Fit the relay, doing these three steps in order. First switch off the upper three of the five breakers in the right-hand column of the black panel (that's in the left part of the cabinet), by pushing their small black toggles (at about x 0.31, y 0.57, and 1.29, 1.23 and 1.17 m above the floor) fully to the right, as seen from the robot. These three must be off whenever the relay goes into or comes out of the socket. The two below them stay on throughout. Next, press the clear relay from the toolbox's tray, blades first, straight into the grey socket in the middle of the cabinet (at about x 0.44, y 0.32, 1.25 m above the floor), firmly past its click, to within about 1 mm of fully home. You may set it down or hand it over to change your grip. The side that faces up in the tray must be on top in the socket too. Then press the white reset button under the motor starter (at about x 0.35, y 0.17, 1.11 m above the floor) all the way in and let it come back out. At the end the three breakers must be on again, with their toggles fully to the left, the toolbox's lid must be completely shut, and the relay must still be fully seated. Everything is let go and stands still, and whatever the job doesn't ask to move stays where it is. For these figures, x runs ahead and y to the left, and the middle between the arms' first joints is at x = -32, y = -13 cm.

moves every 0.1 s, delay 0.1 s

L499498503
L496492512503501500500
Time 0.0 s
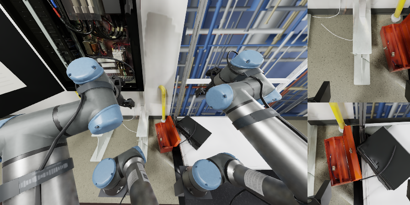C540 R587586373502588548600500496087 L458585348499588548600501500088

L490482525506503501500
L484472539509504502500
L477463551511505504500
L470456561514506505500
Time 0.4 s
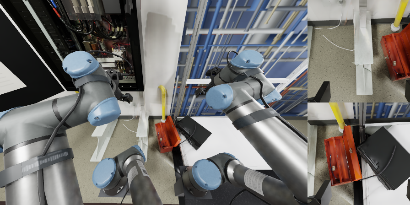C540 R587586373502588548600500496087 L453577360500583556600503496088

L461449568517508507500
L453444573518509509500
L444441576519510512500
L436439577520510515500
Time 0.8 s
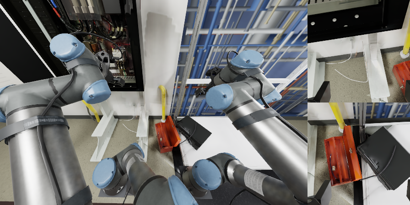C540 R587586373502588548600500496087 L440560382499570571598513489088

L427438574521511517500
L421439568521511520500
L414443561521511522500
L411449553520510525500
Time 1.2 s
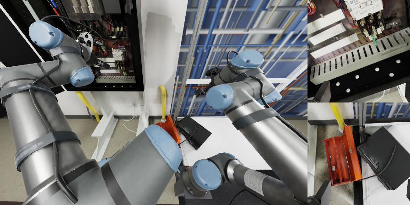C540 R587586373502588548600500496087 L410535411496546589589542482088

L408456544519510527500
L409464534517509529500
L409473524516508530500
L413482514514507530500
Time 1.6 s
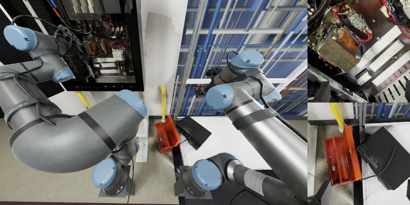C540 R587586373502588548600500496087 L381522424495525597570570485088

L417492506512507530500
L425499499510506530500
L431507493509505529500
L439512488507504526500
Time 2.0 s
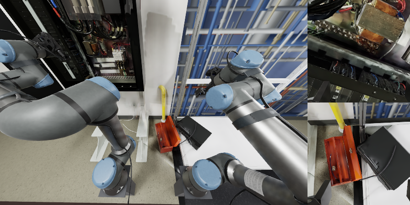C540 R587586373502588548600500496087 L352520426497509600537593493088

L447516486506504523500
L457517486504503520500
L466516487503503517500
L475513489502502513500
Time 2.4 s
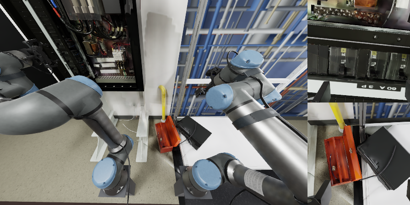C540 R587586373502588548600500496087 L333525421500501600509600499088

L484508493501501508500
L493504497501500503500
L498501499
hold
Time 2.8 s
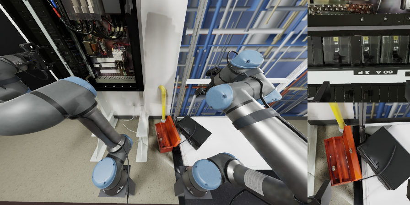C540 R587586373502588548600500496087 L328528419502500600500600500088

hold
hold
L498496505500500500460
L498493509500500500460
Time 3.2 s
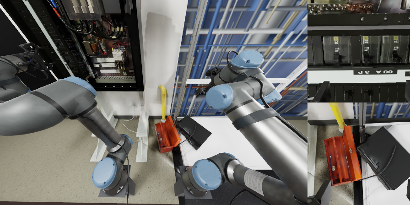C540 R587586373502588548600500496087 L328528419501500600500600500087

L498491513500500500460
L498491512500500500460
L498491513500500500460
L498491512500500500460
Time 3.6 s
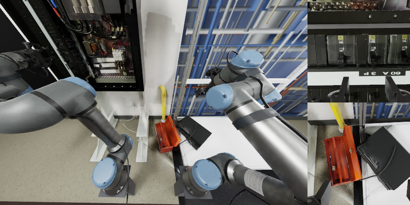C540 R587586373502588548600500496087 L327524423501500600500600500031

L499491513500500500469
L498491512500500500484
L498491513500500500495
L498492513
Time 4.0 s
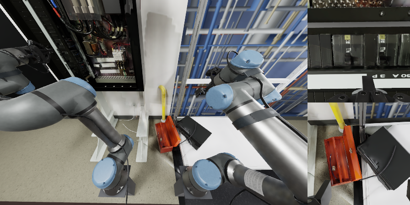C540 R587586373502588548600500496087 L327521427501500600500600500000

L498491513
L498491512
L498491512
L499491513
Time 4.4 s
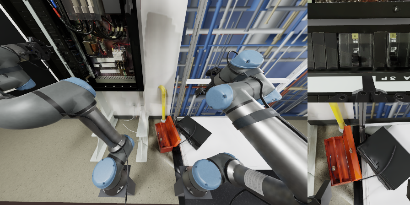C540 R587586373502588548600500496087 L326517432501500600500600500000

L498491513
L498491513
L499495513
L500498514
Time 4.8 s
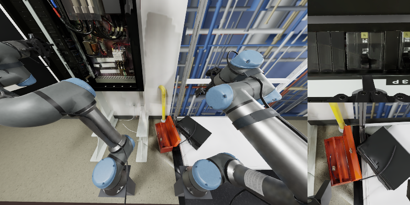C540 R587586373502588548600500496087 L325514436501500600500600500000

L500501512
L500500510
L506500506
L512500503
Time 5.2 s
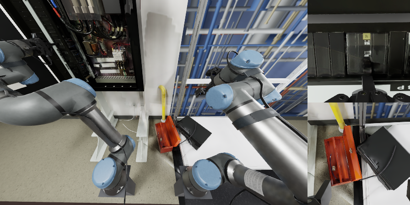C540 R587586373502588548600500496087 L325514440501500600500600500000

L514501500
L512499500
L508499500
L506499500
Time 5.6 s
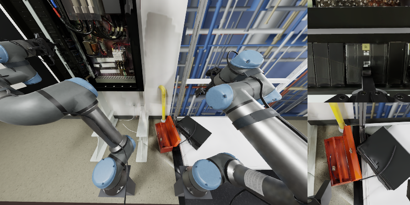C540 R587586373502588548600500496087 L329515440501500600501600500000

L506499500
L506499500
L506499501
L501499500
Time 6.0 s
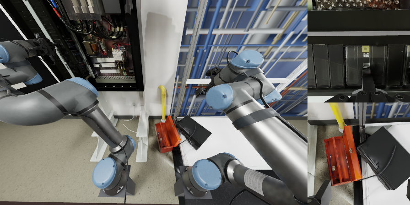C540 R587586373502588548600500496087 L329515440501500600501600500000

L496499500
L495504500
L494511500
L496515500
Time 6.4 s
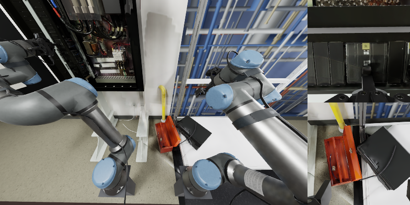C540 R587586373502588548600500496087 L328515440501500600500600500000

L495516500
L495516500
L496516500
L496516500
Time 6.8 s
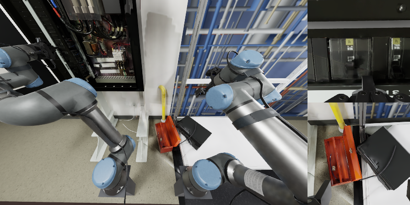C540 R587586373502588548600500496087 L327521440501500600500600500000

L496516500
L495515500
L499515501
L503515502
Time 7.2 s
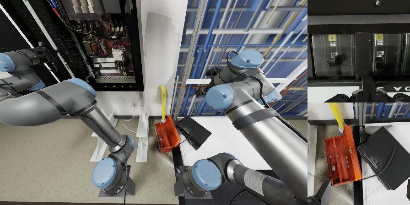C540 R587586373502588548600500496087 L325525440501500600500600500000

L509511502
L515504500
L513500499
L511499500
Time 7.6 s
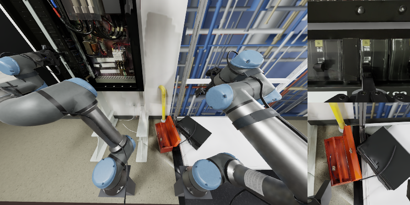C540 R587586373502588548600500496087 L328529440501500600501600500000

L506499501
L506499501
L505499500
L506499500
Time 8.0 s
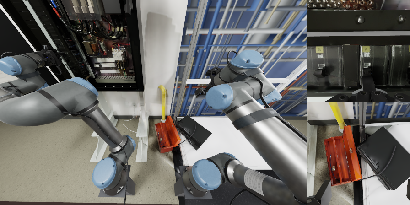C540 R587586373502588548600500496087 L329529440501500600501600500000

L501499500
L496499500
L495505500
L494512500
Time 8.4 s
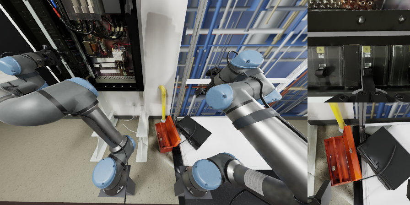C540 R587586373502588548600500496087 L328529440501500600500600500000

L495517500
L495517500
L495517500
L495517500
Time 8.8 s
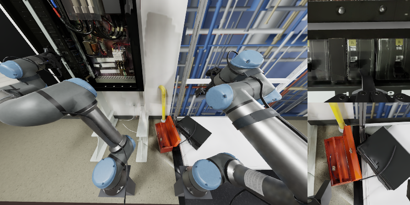C540 R587586373502588548600500496087 L327534440501500600500600500000

L495517500
L495517499
L499516500
L503516502
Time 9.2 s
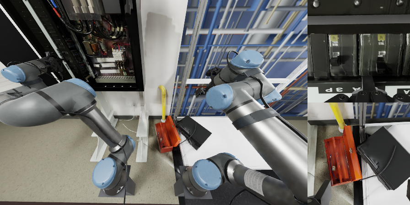C540 R587586373502588548600500496087 L325540440501500600500600500000

L510511502
L514506501
L513500500
L510499500
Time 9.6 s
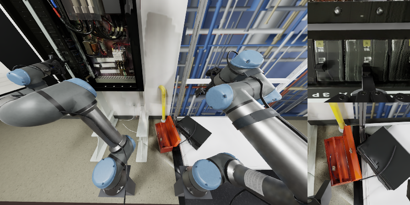C540 R587586373502588548600500496087 L328543440501500600500600500000

L506499500
L506499500
L505499500
L505499501
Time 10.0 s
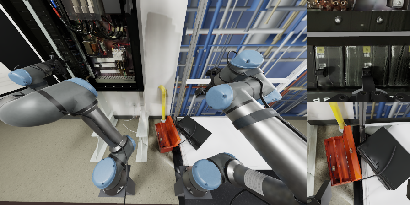C540 R587586373502588548600500496087 L329543440501500600501600500000

L501499500
L496499500
L496494494
L495490487
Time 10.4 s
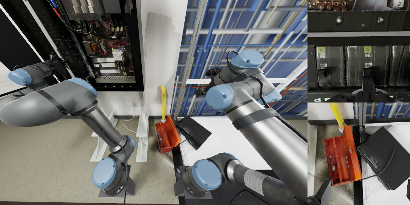C540 R587586373502588548600500496087 L329543440501500600500600500000

L500480473500500500540
L504473463500500500540
L504479472500500500540
L503491488500500500528
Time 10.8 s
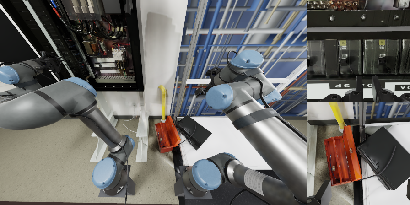C540 R587586373502588548600500496087 L329535429501500600500600500025

L501500500500500500516
L500500500500500500505
hold
hold
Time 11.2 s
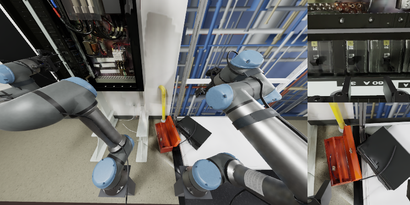C540 R587586374502588548600500496087 L329535429502500600500600500042

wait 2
R499501502
R496503509499502501500
R491508519499504503500
R485513531498507504500
R480519540497508506500
R475526548496510506500
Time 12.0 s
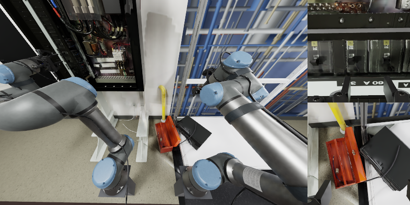C540 R584589381501589546599504490087 L329535429501500600500600500042

R471532554496512507500
R466541560495514508500
R462551565494516509500
R459562566494518509500
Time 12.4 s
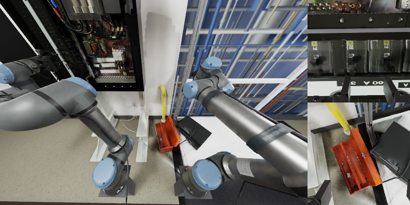C540 R571604404499592540595513472087 L329535429501500600500600500042

R456572565493519509500
R455582562493520509500
R453594559492521509500
R453604552492522508500
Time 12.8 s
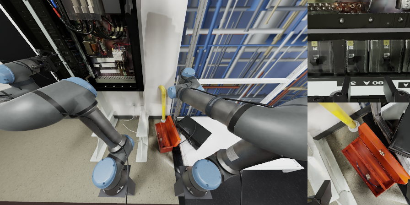C540 R557629424498594533585519451087 L329535429502500600500600500042

R454613545492522507500
R456619535492523506500
R459626525492523506500
R463631514492524505500
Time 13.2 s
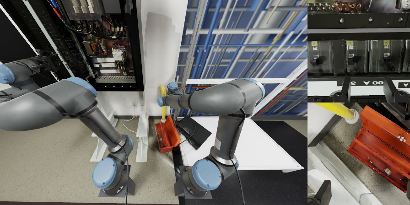C540 R539676441498597523563519424087 L329535429502500600500600500042

R469631504492523505500
R474631494492523504500
R479629484492522503500
R484624475493522502500
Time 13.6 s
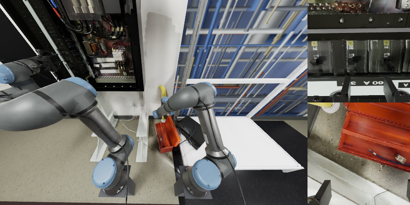C540 R530717440497599515541514410087 L329535429502500600500600500042

R490617468493521501500
R496608464494519501500
R500598461494518501500
R503587460495516500500
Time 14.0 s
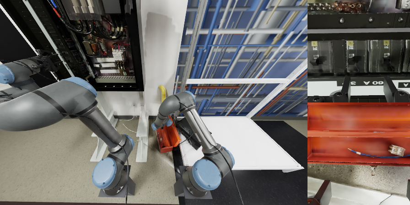C540 R527763427499600506513506401087 L329535429502500600500600500042

R505575461495514500500
R506563465496512499500
R506549470497510500500
R505536477498507499500
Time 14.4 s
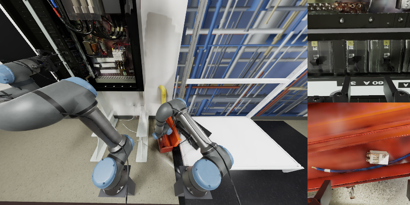C540 R528785416500600501498501400087 L329535429502500600500600500042

R503521486499504500500
R501510494
R500503498
hold
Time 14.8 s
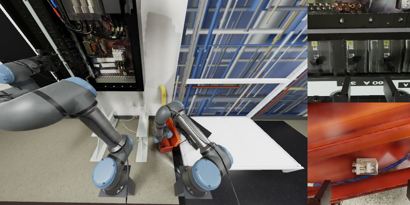C540 R529792411500600500493500400087 L329535429502500600500600500042

hold
hold
R500503500500500500466
R500506500500500500466
R499509500500500500468
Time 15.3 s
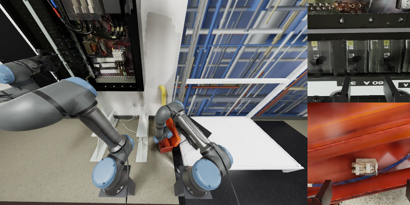C540 R529793411500600500493500400078 L329535429502500600500600500042

R499509500500500500484
R499509500
R500508500
R500509500
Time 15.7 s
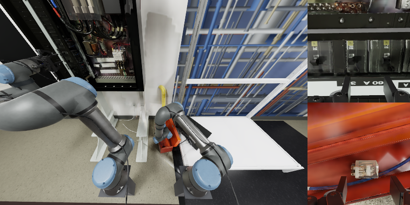C540 R529796411500600500493500400053 L329535429502500600500600500042

R500509501
R500509501
R500508501
R500508500
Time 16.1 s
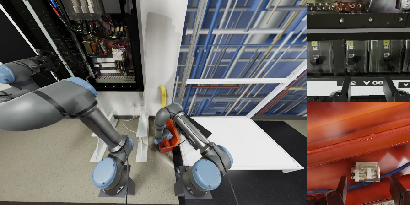C540 R529800411500600500493500400053 L329535429502500600500600500042

R500508500
R500506500
R500505500
R500505501
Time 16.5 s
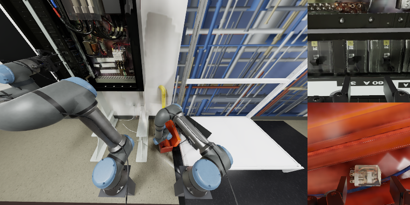C540 R529802411500600500493500400053 L329535429502500600500600500042

R500506500
R500505501
R500505500
R500504501
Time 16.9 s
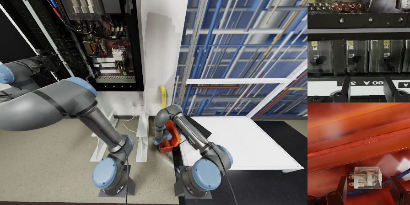C540 R529804411500600500493500400053 L329535429502500600500600500042

R500504500
R500502500
R500503500
R500503500
